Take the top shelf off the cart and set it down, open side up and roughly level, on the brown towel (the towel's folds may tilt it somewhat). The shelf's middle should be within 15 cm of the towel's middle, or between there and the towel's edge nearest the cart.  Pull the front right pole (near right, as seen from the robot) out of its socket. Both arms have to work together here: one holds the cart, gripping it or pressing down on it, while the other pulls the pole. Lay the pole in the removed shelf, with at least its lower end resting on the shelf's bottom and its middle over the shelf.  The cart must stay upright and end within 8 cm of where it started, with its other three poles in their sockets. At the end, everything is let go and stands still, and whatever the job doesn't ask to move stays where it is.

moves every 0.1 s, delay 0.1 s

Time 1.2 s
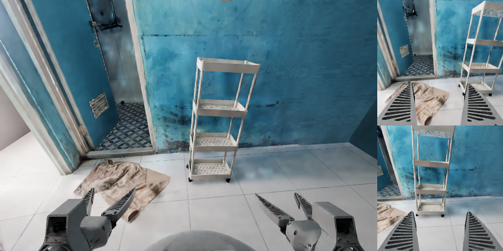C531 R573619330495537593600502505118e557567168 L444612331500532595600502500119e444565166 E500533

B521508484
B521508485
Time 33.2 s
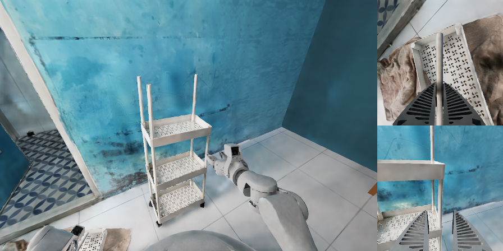C531 R528625390474539588597506525059e553608232 L366715313466593516593536489014e401591234 E500533

hold
hold
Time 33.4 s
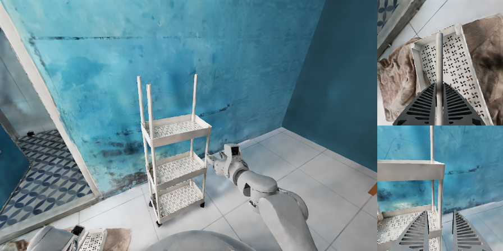C531 R528625390474539588597506525059e553608232 L366716313466593516593536489014e402592234 E500533

hold
L500512499498499500490
L499523497496498501490
L498527498495497501490
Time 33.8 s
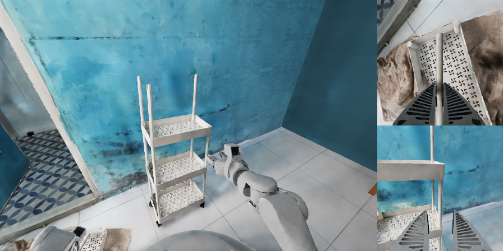C531 R528625390474539588597506525059e553608232 L367721312466593513593535489014e403593238 E500533

L497527501495497502490
L496527503495497502490
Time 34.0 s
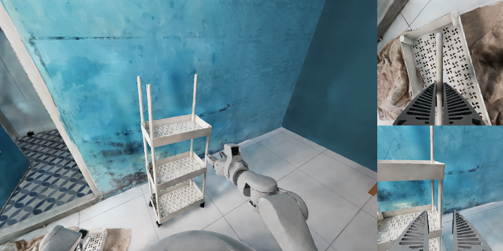C531 R528625390474539588597506525059e553608232 L367725311466594509593535489014e405594242 E500533

L497527504495497501490
L497519505497498500490
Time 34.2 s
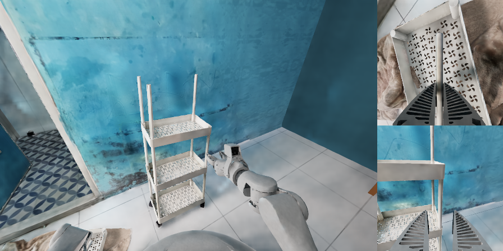C531 R528625390474539588597506525059e553608232 L367733310465594503593535489014e408595251 E500533

L498511506498499500490
L498505504499499501517
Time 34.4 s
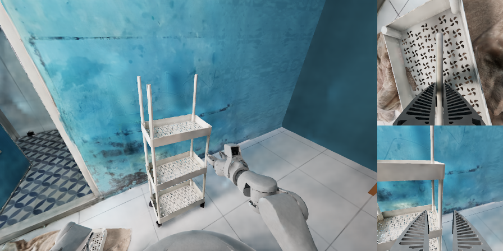C531 R528625390474539588597506525059e553608232 L366736311465594502593535490014e409594257 E500533

L499501503500500501517
L498499502500500501515
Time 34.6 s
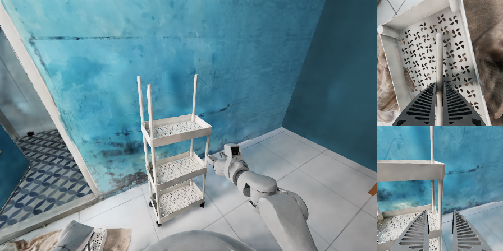C531 R528625390474539588597506525059e553608232 L367737311465594501593535490021e410594259 E500533

L497498501
L497499500
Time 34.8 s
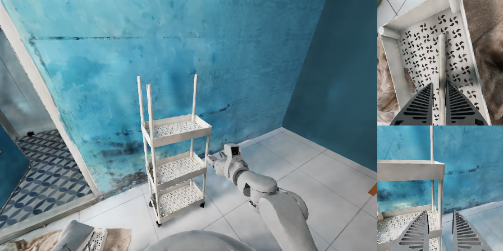C531 R528625390474539588597506525059e553608232 L367737312465594501593535490029e410594259 E500533

L497499500
L498499500
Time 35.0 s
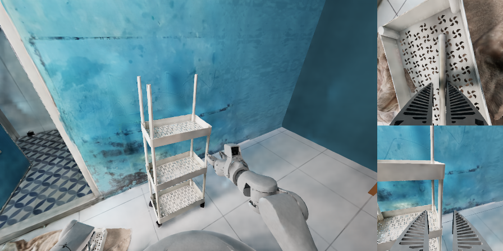C531 R528625390474539588597506525059e553608232 L367736312465594501593535490029e410594259 E500533

hold
hold
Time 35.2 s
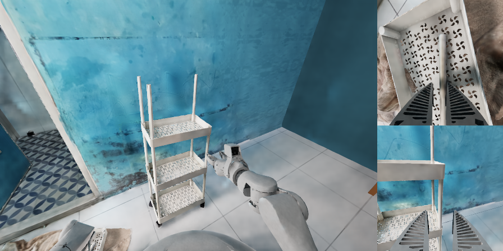C531 R528625390474539588597506525059e553608232 L366736312465594501593535490029e410594259 E500533

hold
hold
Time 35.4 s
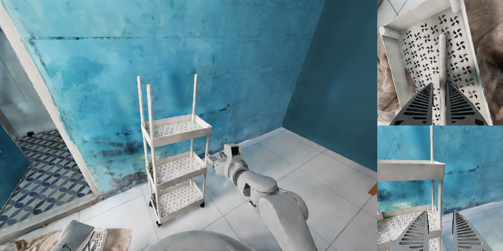C531 R528625390474539588597506525059e553608232 L366736312465594501593535490029e410594259 E500533

L502487500
L504474499501501500500
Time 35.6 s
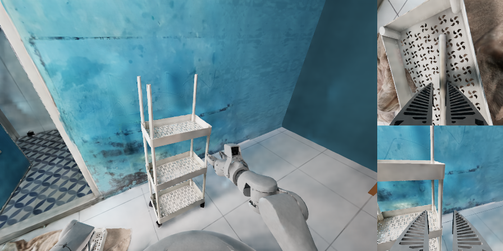C531 R528625390474539588597506525059e553608232 L366735312464593501593536490029e410594258 E500533

L506461497505502500500
L509454493507503501500
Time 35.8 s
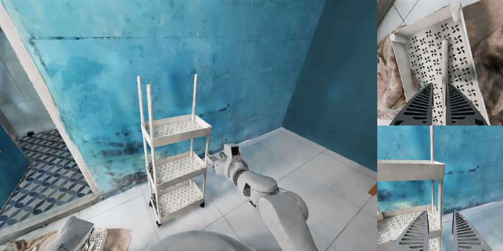C531 R528625390474539588597506525059e553608232 L368726314464593506593536491029e407594249 E500533

L511453491510505500500
L513455491514507498500
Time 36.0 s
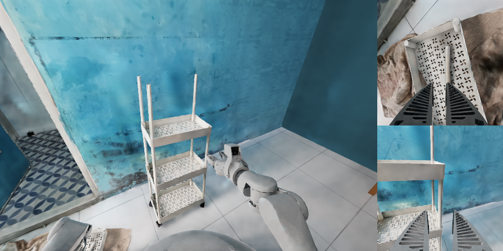C531 R528625390474539588597506525059e553608232 L369718315464592512592537491029e405594239 E500533

L511466489513507497500
L512479489510507496500
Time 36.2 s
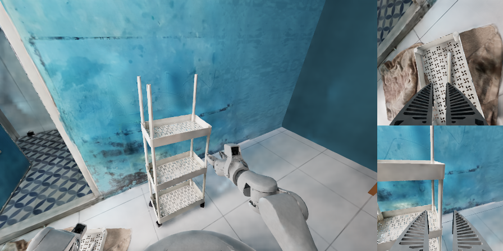C531 R528625390474539588597506525059e553608232 L371707314466590526592537491029e403591223 E500533

L508492492505504497500
L504499494
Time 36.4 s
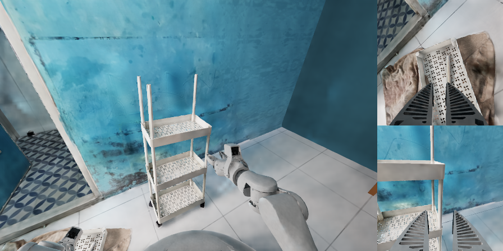C531 R528625390474539588597506525059e553608232 L372705313468590530593536490029e402589217 E500533

L503501498
L503500501
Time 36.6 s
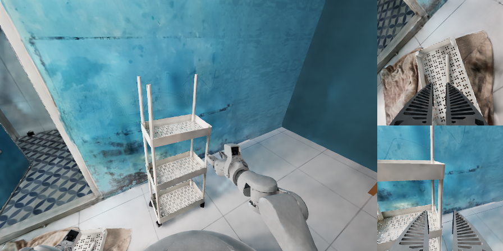C531 R528625390474539588597506525059e553608232 L372705312468590530593536489029e402589216 E500533

L503500501
L503501501
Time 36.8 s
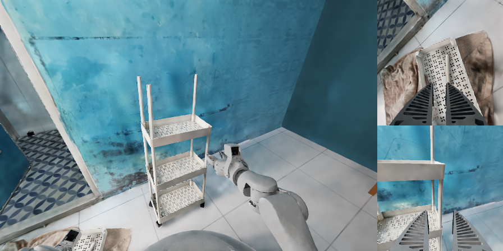C531 R528625390474539588597506525059e553608232 L372705312469590531593536489029e402589216 E500533

L501501500
hold
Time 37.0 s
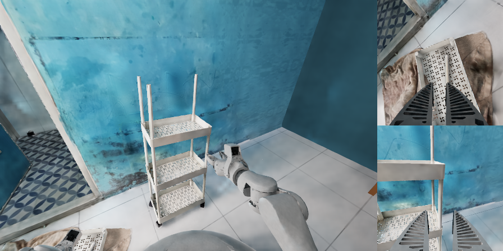C531 R528625390474539588597506525059e553608232 L373705313469590531593536489029e402589216 E500533

hold
hold
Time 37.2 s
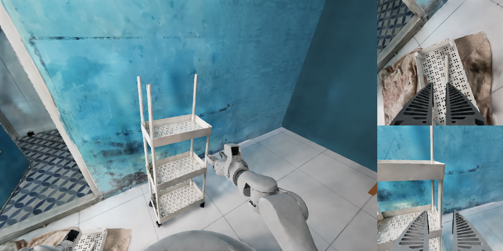C531 R528625390474539588597506525059e553608232 L373705312469590531593536489029e402589216 E500533

hold
hold
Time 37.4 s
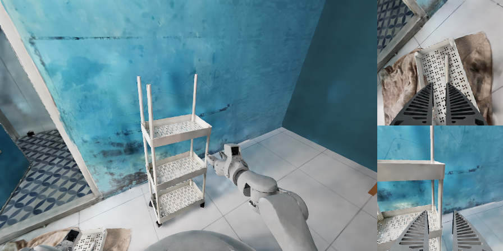C531 R528625390474539588597506525059e553608232 L373705312469590531593536489029e402588216 E500533

hold
hold
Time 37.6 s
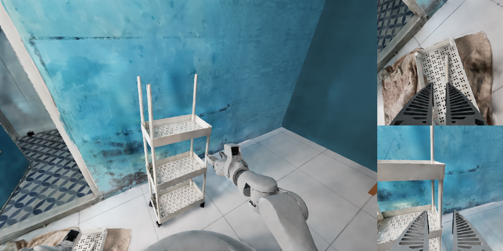C531 R528625390474539588597506525059e553608232 L373705312469590531593535489029e402588216 E500533

hold
hold
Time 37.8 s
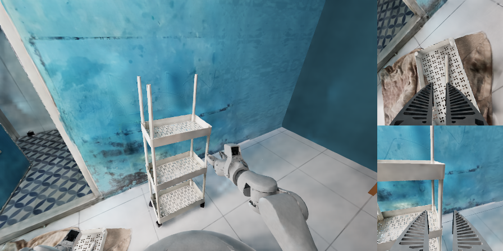C531 R528625390474539588597506525059e553608232 L373705312469590531593535489029e402588216 E500533

hold
hold
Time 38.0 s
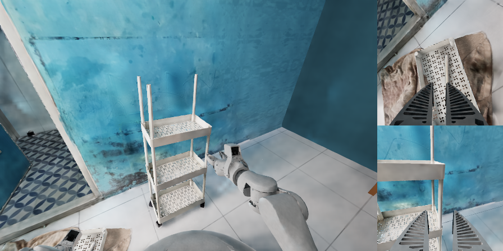C531 R528625390474539588597506525059e553608232 L373705312469590531593535489029e402588216 E500533

hold
hold
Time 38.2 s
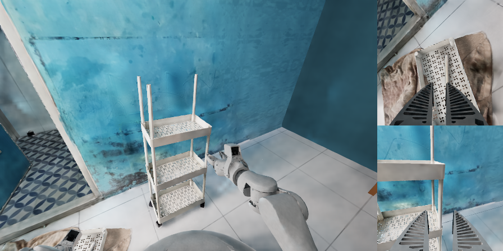C531 R528625390474539588597506525059e553608232 L373705312469590531593535489029e402588216 E500533

done
